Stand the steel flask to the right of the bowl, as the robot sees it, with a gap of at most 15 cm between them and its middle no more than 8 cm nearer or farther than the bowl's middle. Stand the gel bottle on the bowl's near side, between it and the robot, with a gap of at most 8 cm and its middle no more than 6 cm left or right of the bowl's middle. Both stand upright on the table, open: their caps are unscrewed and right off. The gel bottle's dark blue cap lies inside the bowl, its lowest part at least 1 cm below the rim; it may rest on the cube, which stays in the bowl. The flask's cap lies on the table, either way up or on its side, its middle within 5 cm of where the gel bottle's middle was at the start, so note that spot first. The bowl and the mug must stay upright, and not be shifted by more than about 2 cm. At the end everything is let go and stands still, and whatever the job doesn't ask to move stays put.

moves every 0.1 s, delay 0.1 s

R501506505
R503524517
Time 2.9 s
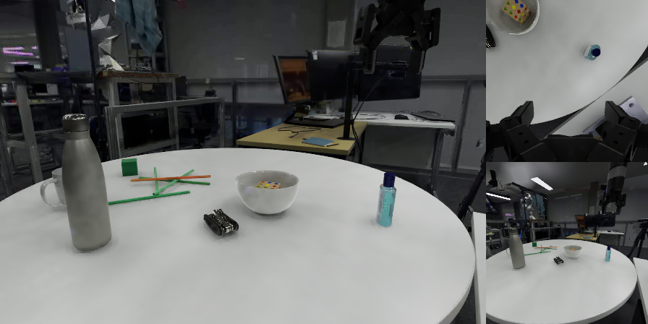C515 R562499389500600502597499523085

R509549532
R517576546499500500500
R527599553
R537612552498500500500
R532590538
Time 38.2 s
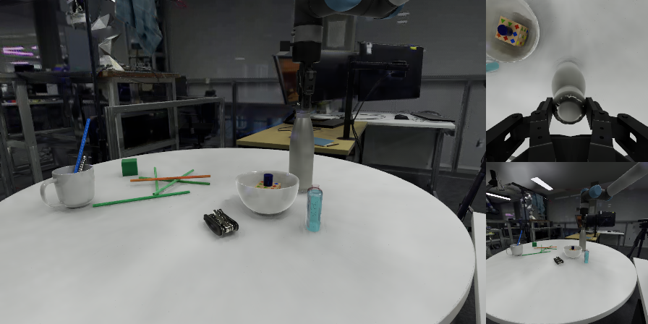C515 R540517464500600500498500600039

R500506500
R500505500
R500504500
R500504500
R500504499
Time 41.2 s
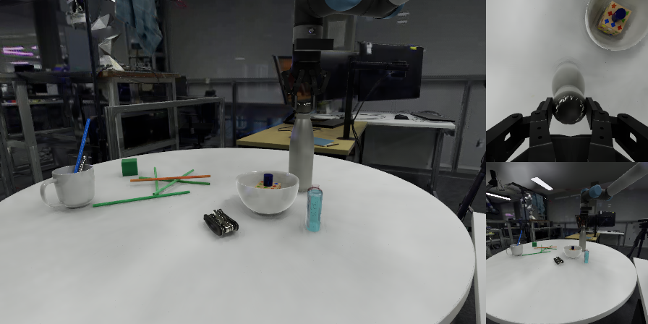C515 R540517464500600499400500495039

R503481496
R505482492
R508482489
R510482486
R511482485
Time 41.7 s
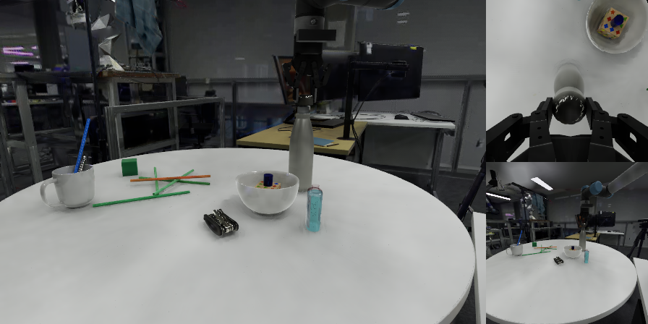C515 R541512462500600499400500494039

R512483484
R512483483
R512484483
R510487486
R507491490
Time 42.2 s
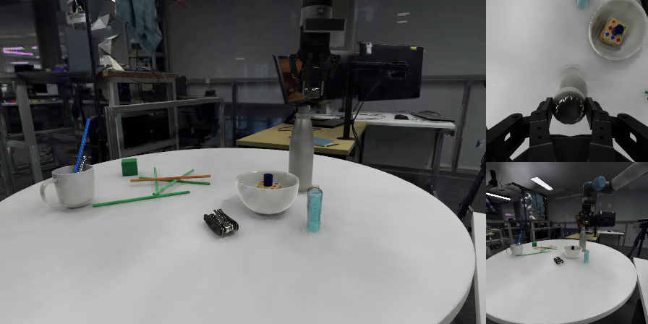C515 R544507458500600500400500494039

R505494494
R503497496
R502498498
R502499499
hold
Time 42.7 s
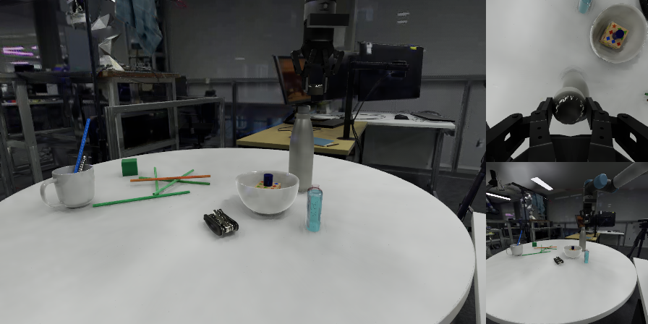C515 R545505456500600500400500494039

hold
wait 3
R500504500
R504514498
R510530494
R517549489
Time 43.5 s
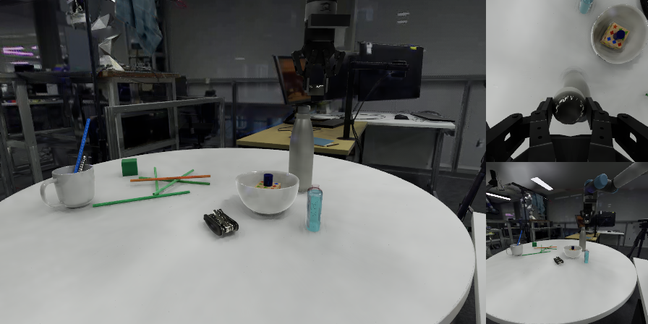C515 R546506456500600499400500494039

R525567482
R532582473
R538594463
R543601451
R547604440
